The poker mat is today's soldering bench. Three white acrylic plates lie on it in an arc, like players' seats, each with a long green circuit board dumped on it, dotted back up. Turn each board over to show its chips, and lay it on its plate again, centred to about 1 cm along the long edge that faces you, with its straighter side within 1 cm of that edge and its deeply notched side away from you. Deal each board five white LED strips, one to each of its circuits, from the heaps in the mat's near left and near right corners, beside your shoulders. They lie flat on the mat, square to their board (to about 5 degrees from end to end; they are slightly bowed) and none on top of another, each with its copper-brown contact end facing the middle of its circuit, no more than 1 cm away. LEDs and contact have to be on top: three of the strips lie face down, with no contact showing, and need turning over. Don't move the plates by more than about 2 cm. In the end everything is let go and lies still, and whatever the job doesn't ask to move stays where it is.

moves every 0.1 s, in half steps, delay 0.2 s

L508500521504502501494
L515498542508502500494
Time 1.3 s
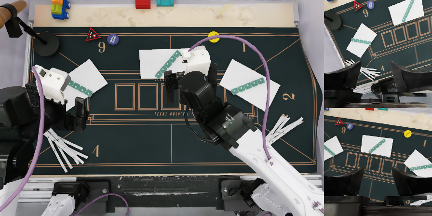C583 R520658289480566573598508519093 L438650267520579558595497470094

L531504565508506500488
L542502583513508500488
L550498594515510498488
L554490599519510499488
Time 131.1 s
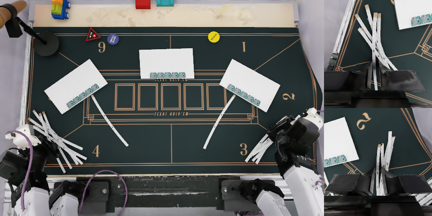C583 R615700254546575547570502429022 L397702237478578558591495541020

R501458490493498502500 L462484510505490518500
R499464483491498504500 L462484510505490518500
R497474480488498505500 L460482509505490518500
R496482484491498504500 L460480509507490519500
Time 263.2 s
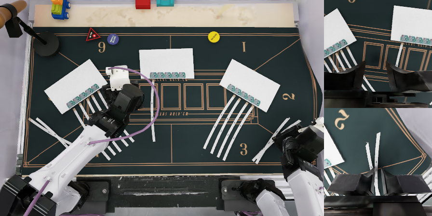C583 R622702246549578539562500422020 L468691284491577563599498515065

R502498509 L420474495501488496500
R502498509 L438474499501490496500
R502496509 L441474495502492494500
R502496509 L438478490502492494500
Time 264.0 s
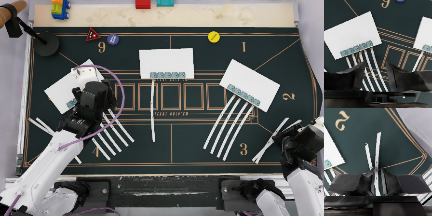C583 R622702247550577539561500421020 L445688282482578560596499529065

L422484473501488496500
L440482483504490495500
L446482478504492495500
L446486472503492497500
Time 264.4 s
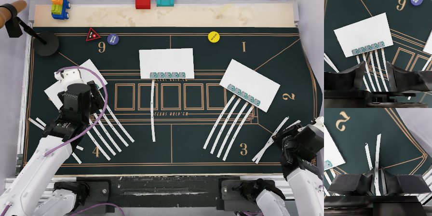C583 R622702247550577539561501421020 L434688279477578558593500536065

L430488463501488496500
L447486474503492497500
L452488471503492497500
L452492465503492497500
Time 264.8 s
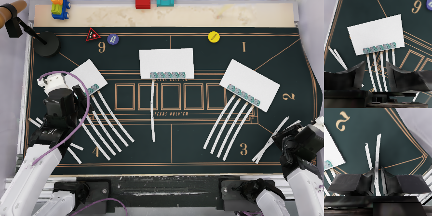C583 R622702247550577539561501421020 L424687274473578556590500544065

L435494452503486497500
L452490465503490497500
L456490464503490497500
L460494459503490497500
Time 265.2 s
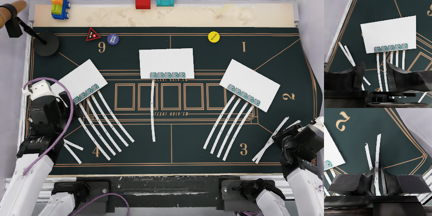C583 R622702247550577539561501421020 L414687267468578553586501551065

L445500444503486497500
L460496457502490499500
L468496466504492499500
L475496470503494497500
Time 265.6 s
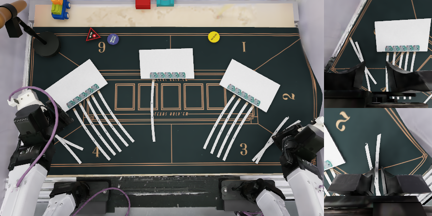C583 R622702247550577539561501421020 L406688260463578550581501558065

L471500464503492497500
L474496469505492497500
L481496478505496497500
L490496485505498497500
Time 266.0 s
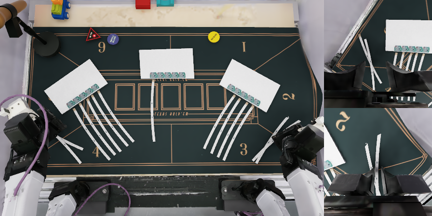C583 R622702247550577539561501421020 L400688254459578547577502563065

L491496487505498497500
L493494490506496500500
L491494489506496500500
L491494489506494500500
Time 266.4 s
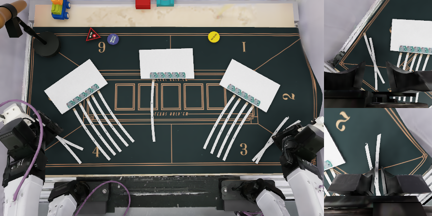C583 R622702247550577539561501421020 L398689251458578546575502566065

L488494490506494500500
L492494493507496498500
L494492498505498497500
L499492504507500498500
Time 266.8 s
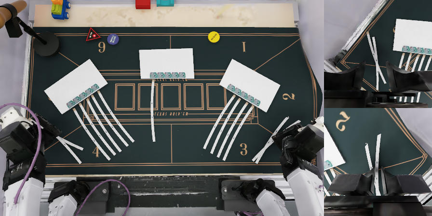C583 R622702247550577539561501421020 L396689249456578545573502568065

L503492505507500498500
L502490507507500498500
L502490507507502498500
L501492504
L501494504
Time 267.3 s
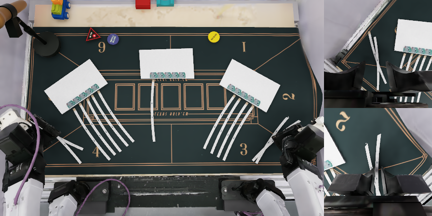C583 R622702247550577539561501421020 L396689248456578545572502569065

L499496502
hold
hold
hold
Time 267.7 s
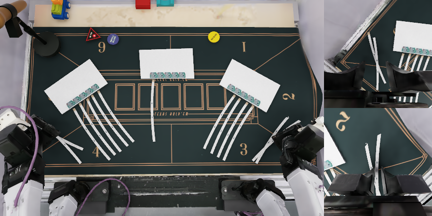C583 R622702247550577539561501421020 L396688248456577547573499569065

hold
hold
R499498502 L491498510503496503494
R499496502501500498500 L487498517507494504494
R499494502 L476506526510488507488
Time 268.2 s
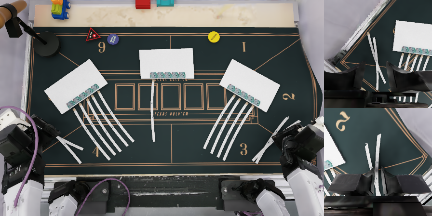C583 R622702247550577539561501421020 L396688248457577547573499569065

R499494504503498497500 L468514532510484507488
R499496502 L464528531509482505488
L464532531509480505488
L470534525507482504488
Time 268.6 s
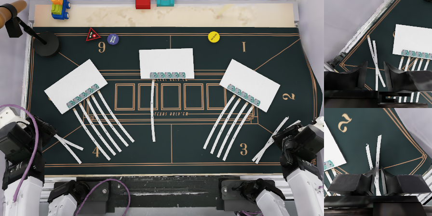C583 R622701248551576541562501421020 L394690251455576547571499570050

R499504498 L474532519505484504488
R499504498 L479524515504486501488
R499502498 L485522510502490501488
R499502498 L488520505500492500488
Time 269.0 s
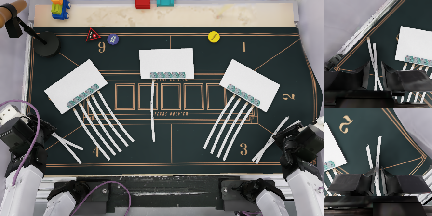C583 R622701248551576541562501421020 L391696254453576545568499573034

R499504498 L491516504500492500492
R499504498 L494514500500492500500
R499504498 L494514500500494500500
R499504496 L494514500501494502500
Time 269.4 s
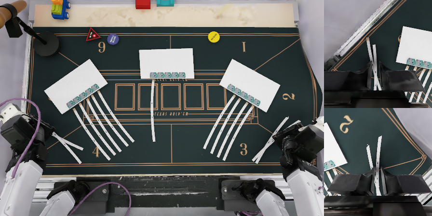C583 R622701248551576541562501422020 L390698254453577544567499574020

R497504495 L494516498499494502500
R499504496 L497516497500494500500
R499504496 L494514498500492500500
R499504496 L497514497500492500500
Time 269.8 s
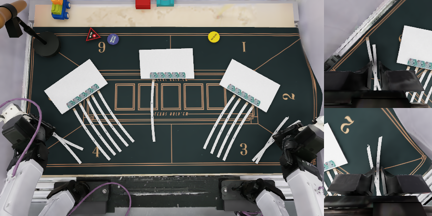C583 R622701249551575542562501422020 L390700254453577543567499574020

R499504496 L497514495500494500500
R499504496 L497512495499494502500
L497508497499494502500
L494506498499494502500
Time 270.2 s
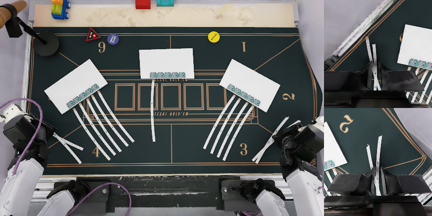C583 R622701248551576541562501422020 L390701254453577543567499574020

L496506499499494502500
L496506499500494500500
L496506499
hold
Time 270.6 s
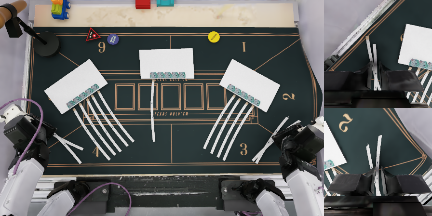C583 R622701248551576541562501422020 L390701254453577542567500575020

hold
hold
hold
hold
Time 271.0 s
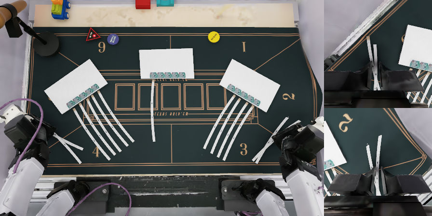C583 R622701248551576541562501422020 L390702254452577542565500576020

R500500500500502500494 L501500498500500500494
R500500500500500500494 L501500498500500500494
R500500500500500500490 L502500501500500500490
R500500500499500502492 L503500503501502498492
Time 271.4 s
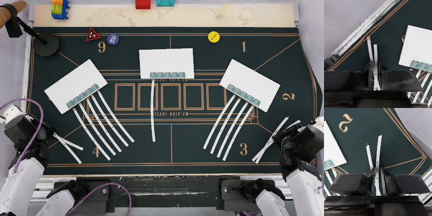C583 R622701248551576541562501422016 L389702254451577541565500576017

R500500500499500502493 L505500504501502498493
R500500500499500502495 L505500504501502498495
R498500501500500500495 L505500504501502498495
R498500501500500500495 L505500504501502498495
